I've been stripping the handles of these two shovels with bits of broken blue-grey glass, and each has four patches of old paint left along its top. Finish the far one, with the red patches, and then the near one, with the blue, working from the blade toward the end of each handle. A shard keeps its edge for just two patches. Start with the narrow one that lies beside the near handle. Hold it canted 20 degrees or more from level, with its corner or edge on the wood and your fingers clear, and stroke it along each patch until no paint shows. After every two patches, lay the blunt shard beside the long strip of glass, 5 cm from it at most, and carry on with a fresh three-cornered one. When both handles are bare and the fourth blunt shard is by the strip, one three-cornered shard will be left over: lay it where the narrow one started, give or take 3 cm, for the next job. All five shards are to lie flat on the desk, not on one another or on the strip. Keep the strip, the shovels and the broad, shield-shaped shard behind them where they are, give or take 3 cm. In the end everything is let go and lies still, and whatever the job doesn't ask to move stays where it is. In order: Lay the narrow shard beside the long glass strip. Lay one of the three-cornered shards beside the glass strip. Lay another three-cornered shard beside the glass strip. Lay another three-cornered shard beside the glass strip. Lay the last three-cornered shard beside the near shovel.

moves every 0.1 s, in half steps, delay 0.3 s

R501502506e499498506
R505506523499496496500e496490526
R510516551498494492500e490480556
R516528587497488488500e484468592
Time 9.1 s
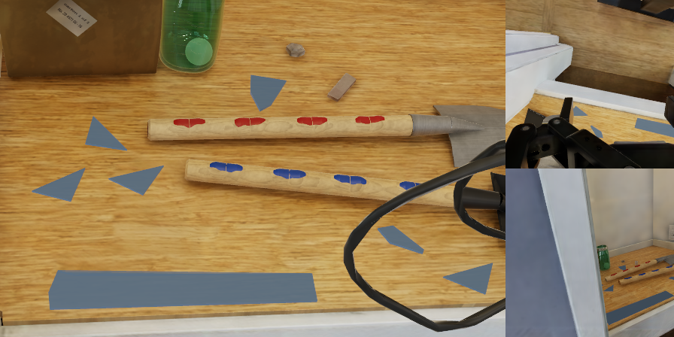C550 R592623334512599494405510471088e554553222

R521546618494482485500e482462634
R528570645491476486500e485460672
R527598668489470488500e494468703
R520630682488466493500e509484724
R511662688487462499500e524506737
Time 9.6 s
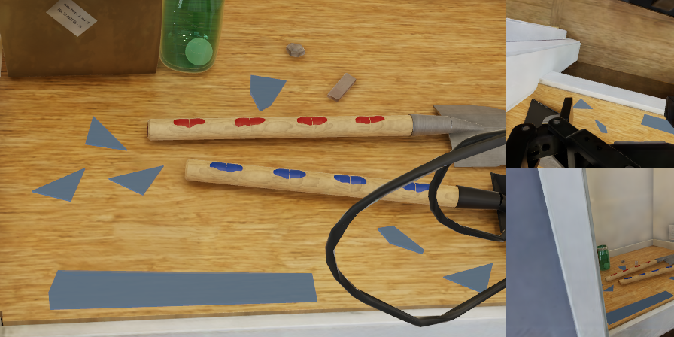C550 R592626342516599495406514468088e553551229

R496688686489462507500e541528739
R484708678491462514500e554552732
R471718665494464520500e566574715
R458716647498466527500e576588692
R450704629503470530500e579598664
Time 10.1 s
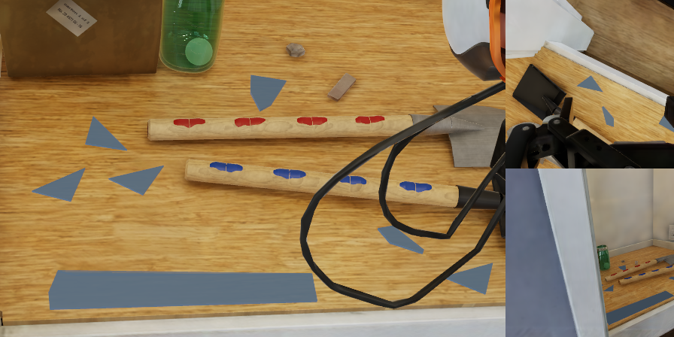C550 R593654374523597494417516446088e554549267

R447682609505476532500e577600636
R449652590507482529500e568592607
R457616572508486525500e555578579
R470574554506490519500e541556552
R482536537505494513500e525534527
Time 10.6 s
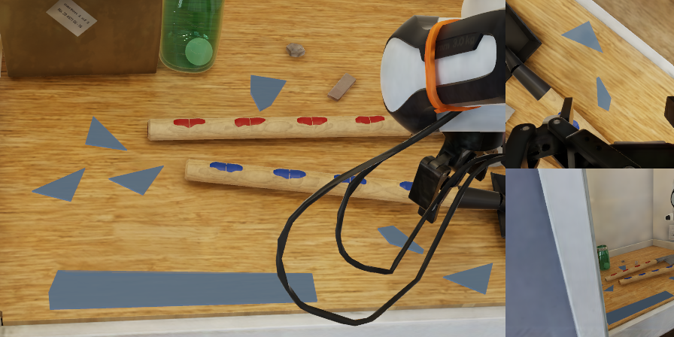C550 R584690395512599496427506432088e565561297

R492508527504496509500
R496496519503498505500
R499492513
R498494509
R497496507
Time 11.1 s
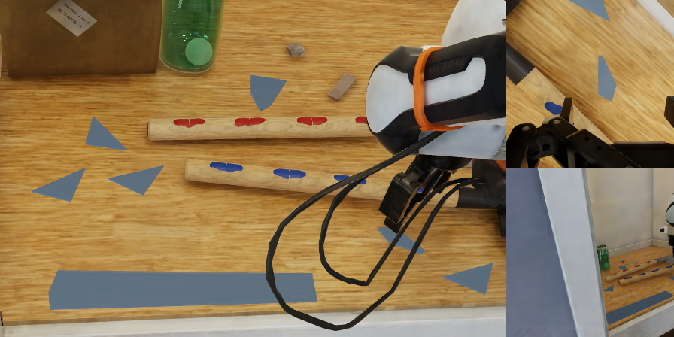C550 R579707402502600499430500428088e572572308

R499498506
hold
hold
hold
hold
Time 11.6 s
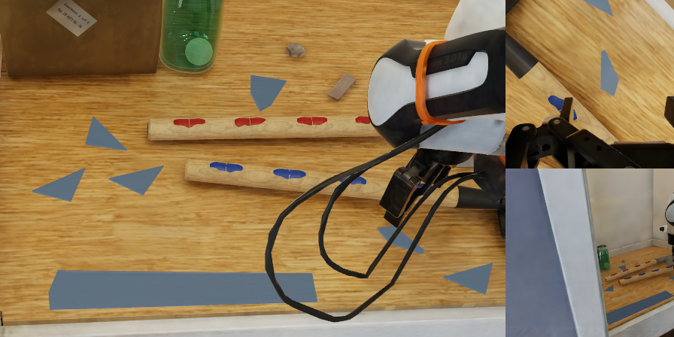C550 R579706404501600500431500428088e572572308

hold
hold
hold
hold
R500504498500500500462
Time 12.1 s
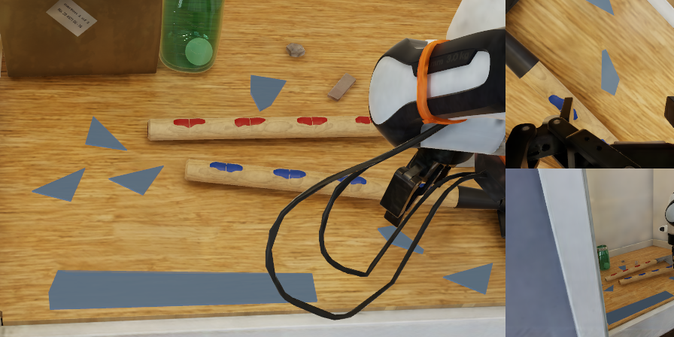C550 R579706404500600500431500428088e572572308

R500510498500500500462
R500514498500500500465
R500518500500500500475
R502520501502500500485
R503518503502500500495
R505518503
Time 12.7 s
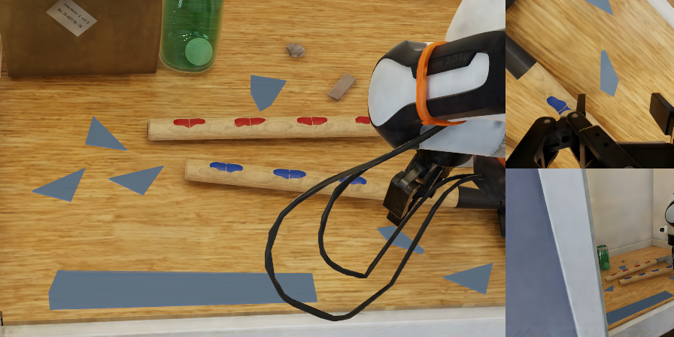C550 R578707404500600499431499428060e572572308

R507518503
R507518503
R509518502
R509520502
R511518504
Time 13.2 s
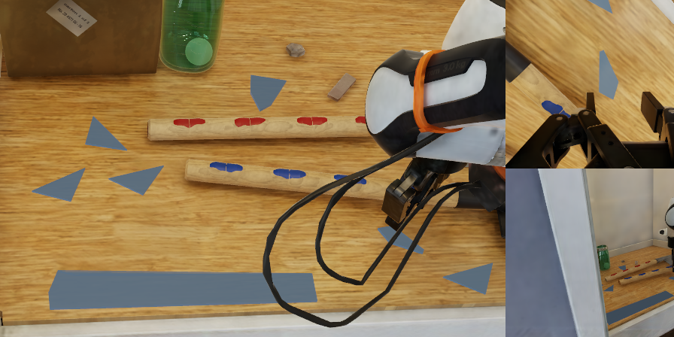C550 R578710404498600499431498428050e573574310

R511520504
R511520504
R511518504
R511520502501498494500
R513520501501498494500
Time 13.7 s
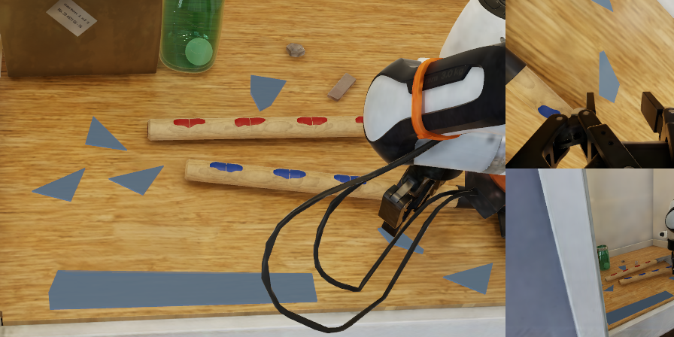C550 R577713404497600499431498428050e574576311

R513520503503498493500
R511520504503498493500
R511522504503498493500
R511518504501498494500
R511518504501498494500
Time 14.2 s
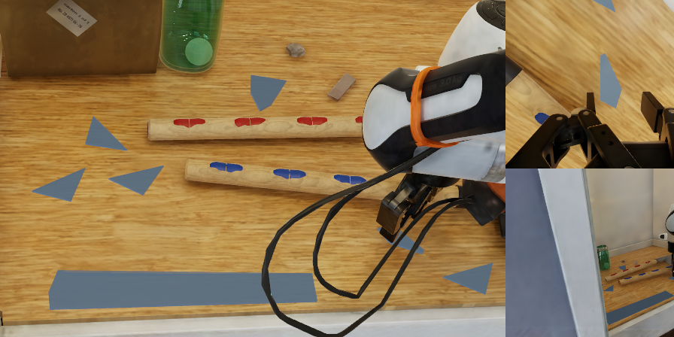C550 R578716404497600499431497428050e575577312

R511516504501498494500
R511516504502498491500
R511516504502498491500
R509518502500498492500
R509516502501498494500
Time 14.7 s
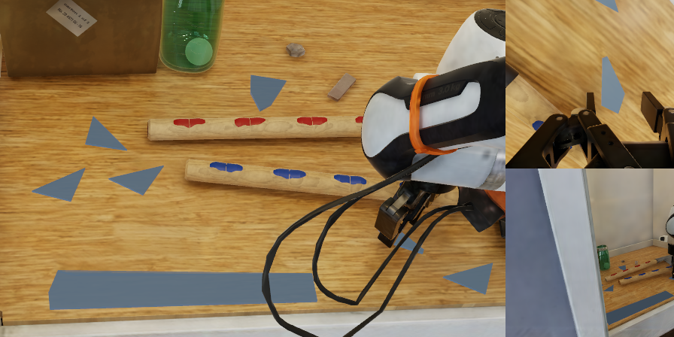C550 R578719404497600499431497428050e575579313

R509516504501500494500
R509516504503500493500
R509518504503500493500
R509518502502498491500
R509518502500498492500
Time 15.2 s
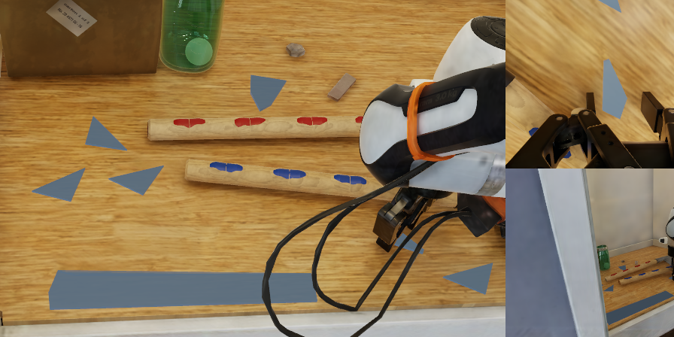C550 R578721403497600499431497428050e575580314

R509516502500500492500
R509518502500500492500
R509522502501500494500
R500500500500500500500
hold
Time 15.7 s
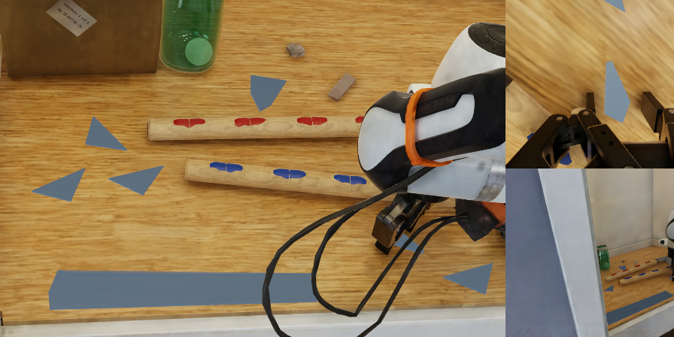C550 R578723404497600499431497427050e576582315

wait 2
R500500498500500500460
R500500498500500500460
R500502498500500500460
R499504494498500500463
R496504493498500500473
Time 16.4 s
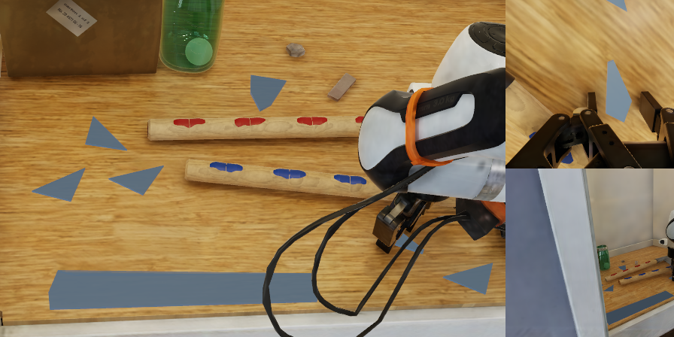C550 R578723404497600500431498427047e576582315

R496504493498500500476
R496504493498500500476
R496504493498500500476
R496504493
R496504493
R496504493
R496504493
R496488493
R496472493
R498440509501508494490
R504406528503518487490
R509394549510530479490
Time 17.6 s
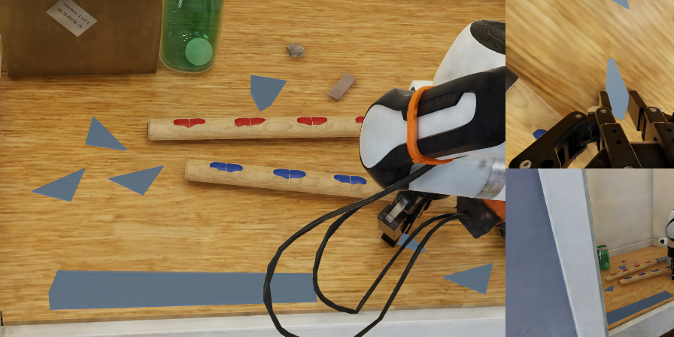C550 R578723405497600500431498428024e575581315

R513394567512540473490
R515412574515544468490
R518432578517546465490
R521448581519548465490
R524454585519548467490
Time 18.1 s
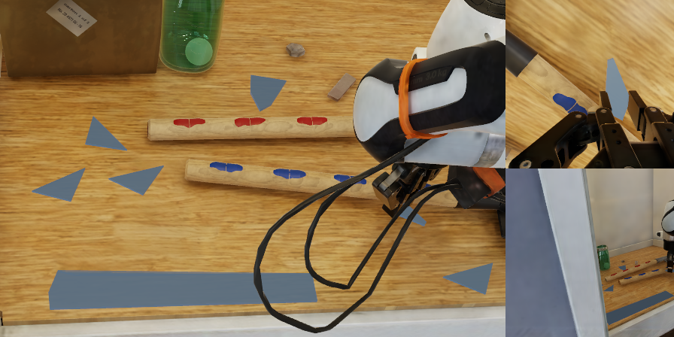C550 R577714410501600503424502435024e572578313

R525462589523548468490
R526468595526546469490
R525474597528546469490
R523476599530544468490
R522478602530544470490
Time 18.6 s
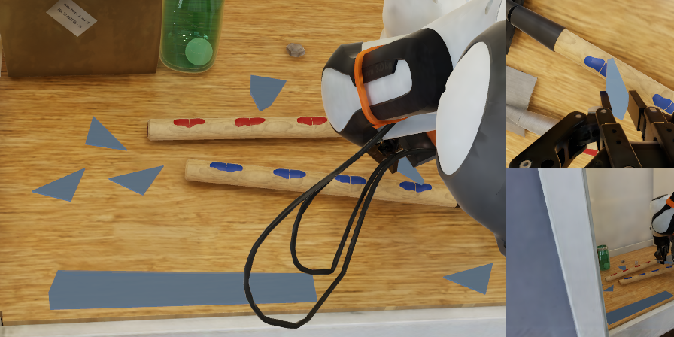C550 R578706423521597511411523462024e560579317

R520478602532544470490
R520480604534542471490
R521480606538542471490
R519484607540540470490
R516486605541538472490
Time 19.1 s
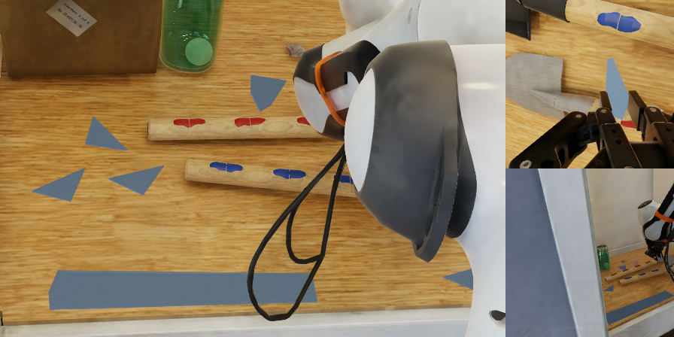C550 R579705435536592516408538488024e552585323

R512484586531526476490
R510488578528522479490
R512490569526518482490
R513490565525516482490
R508484553519512485490
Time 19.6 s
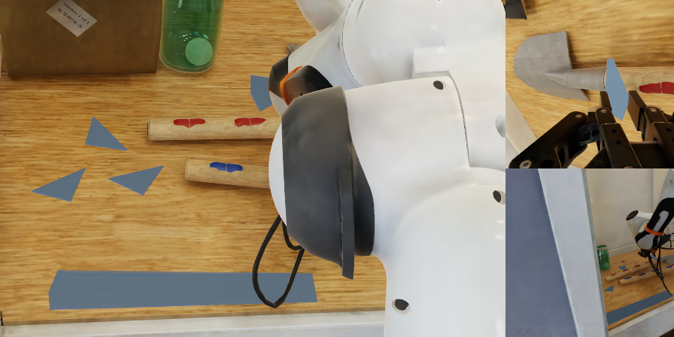C550 R581708449552582522415549519024e543599329

R503486538515508486490
R501484529512504489490
R499484521510502489490
R498488517508502492490
R495494515508502492490
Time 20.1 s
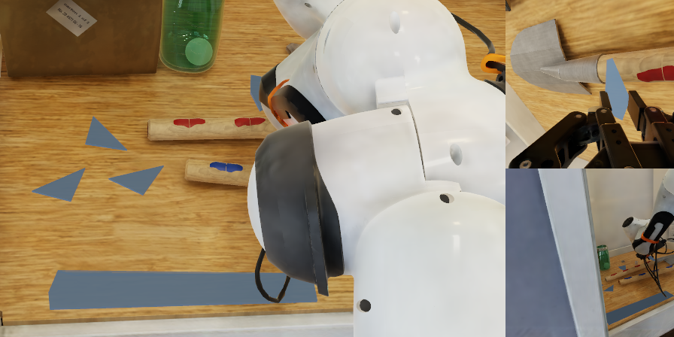C550 R582711455557578524419551529024e541608332

R495500514508502492490
R494502512508500492490
R494502512509500494490
R494502512507500494490
R494502512507500496490
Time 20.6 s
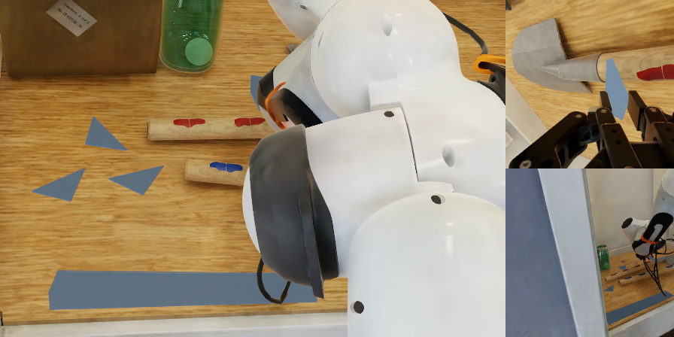C550 R582711455559577525420552530024e541608332

R494502512507500496490
R494502512507500496490
R494502512507500496490
R494502512507500496490
R494502512507500496490
R484502510507500496490
R473502508507500496490
R454502507507500496490
R437504504507500496490
R422504502507502496490
R419504498505502497490
R436504498506502499490
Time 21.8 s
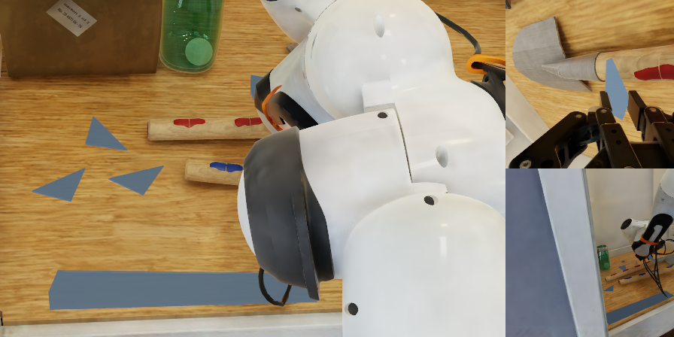C550 R581711455560576525421553530024e539609332

R444502499506502499490
R452502499506502499490
R456502498506502499490
R458502497506502499490
R458502497506504499490
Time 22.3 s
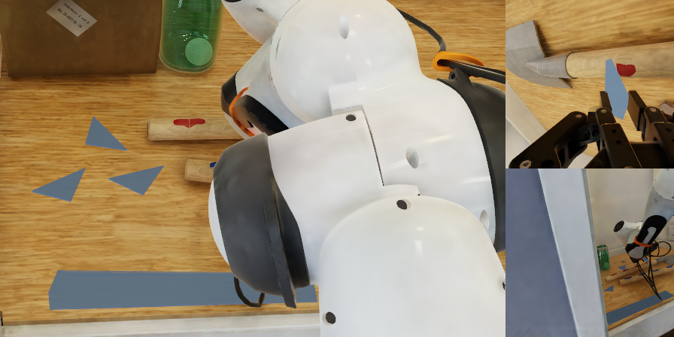C550 R571711455560575526421553530024e535609331

R459502499506504499490
R461502499506502501490
R459502499
R461502499
R465502500
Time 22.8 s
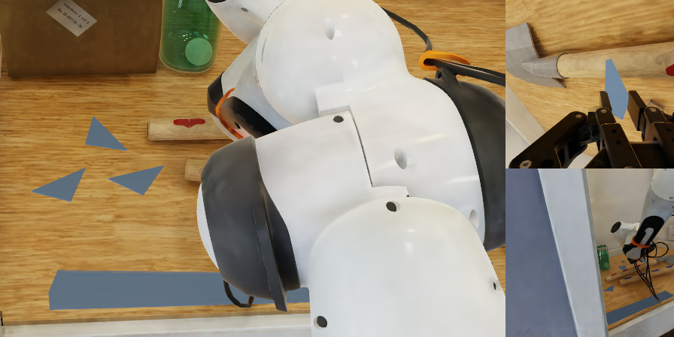C550 R567711454561575526421554530024e533609331

R471502499
R475502498
R477502499
R477502499
R477502499
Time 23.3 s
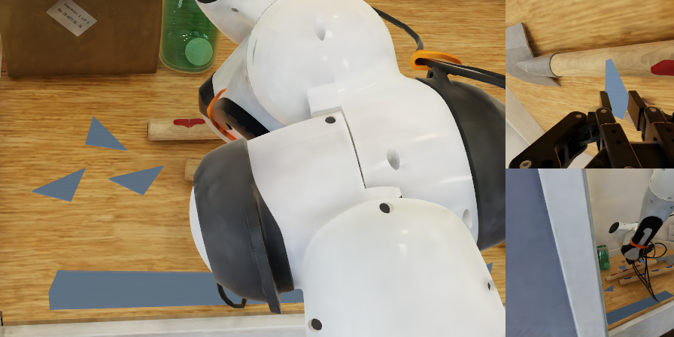C550 R565711454561575526421553530024e532609331

R477502499
R477502499
R467504498
R454506496
R437508494
R424508493
R414508493
R414508493
R431506496504504501490
R438506498504504501490
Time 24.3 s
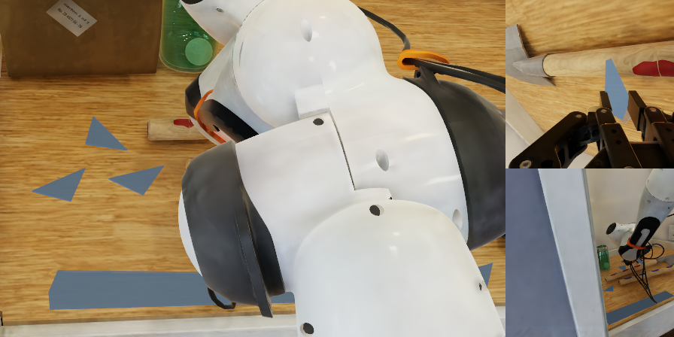C550 R560711454561575527421554530024e530609330

R445506501505504503490
R447506502505504503490
R451506503507504503490
R454506505507504503490
R454506505507504503490
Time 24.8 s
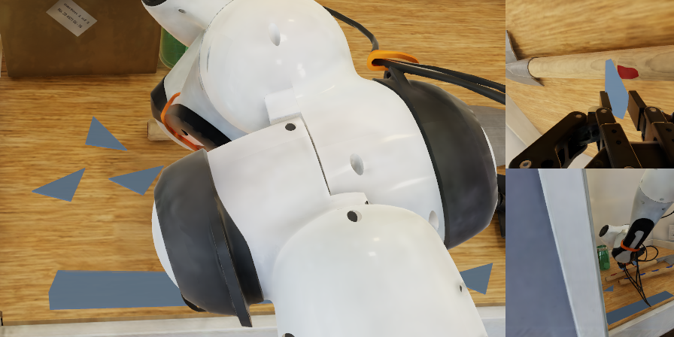C550 R551712452561574526421554529024e526609329

R454506505505504503490
R454506505505504503490
R454506505505504503490
R460504505507504503490
R464504506507504503490
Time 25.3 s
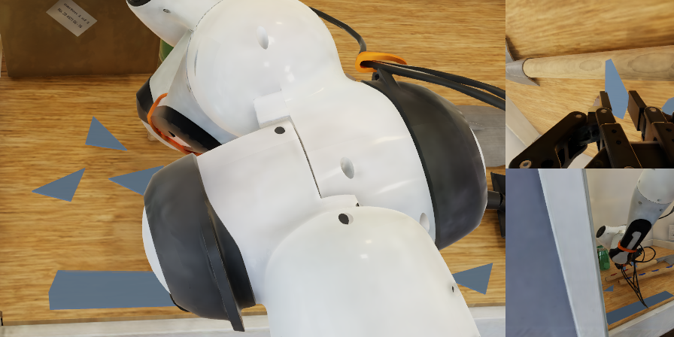C550 R547712451562574526422555530024e524609329

R468504505507504503490
R473504506505504503490
R473504506505504503490
R473504506505502503490
R473504506505502505490
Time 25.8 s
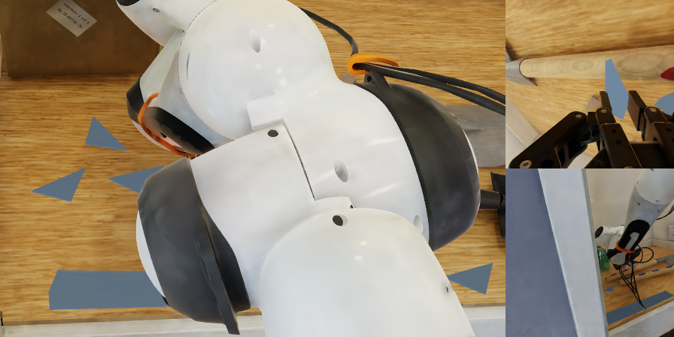C550 R545712451562574526422555530024e523610329

R473504506505502505490
R482488504505502505490
R492472500505502505490
R484462477496492509490
R475450453485482514490
R467450430474472520490
R462448414469464524490
R462454406467460526490
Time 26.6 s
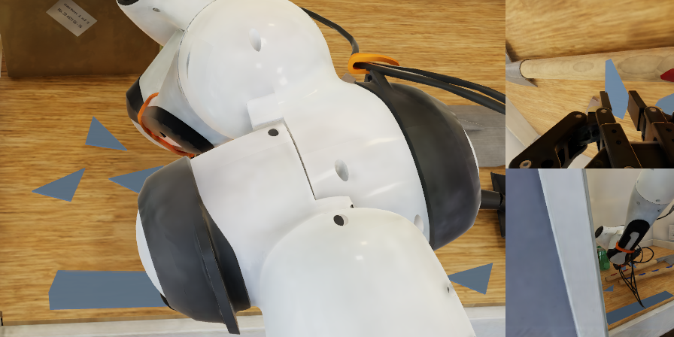C550 R544712450561575525421555528024e524608328

R463460402469458528490
R464468398469456528490
R464474398472454529490
R464476399474454529490
R467478401478452528490
